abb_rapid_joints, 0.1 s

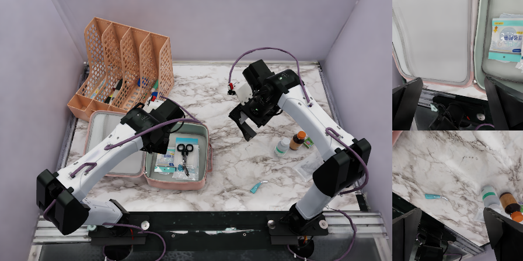R joints 28 96 97 -77 -4 -18, 278 -151 207, 17 18 -97, 73 -69 0, 86. L joints -42 77 73 -73 -32 -28, 223 217 197, 48 30 -82, -5 -93 -37, 88. Camera -172 50 968, 50 -1 -87, -1 -100 1
T_ROB_R: MoveAbsJ [28.1,96.2,96.8,-76.6,-3.9,-18.3], vmax, fine, tool0;
T_ROB_R: g_MoveTo 85.9;
T_ROB_L: MoveAbsJ [-41.6,77.3,72.6,-73.2,-32.4,-28.3], vmax, fine, tool0;
T_ROB_L: g_MoveTo 88.0;

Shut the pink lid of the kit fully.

T_ROB_R: g_MoveTo 86.0;
T_ROB_L: MoveAbsJ [-30.8,73.5,69.0,-71.3,-21.9,-27.3], vmax, fine, tool0;
T_ROB_L: g_MoveTo 88.6;
